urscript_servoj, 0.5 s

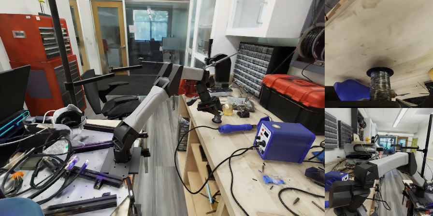R joints 41 144 132 -66 29 -108, 485 264 73, 45 -25 -86, 55 83 5, 52. Camera 131 -487 467, 4 90 -44, 100 -4 3
servoj([0.7130, 2.5151, 2.3047, -1.1596, 0.4981, -1.8823])
rq_move(75)

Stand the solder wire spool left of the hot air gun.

servoj([0.7221, 2.5568, 2.3022, -1.1440, 0.5359, -1.9032])
rq_move(213)
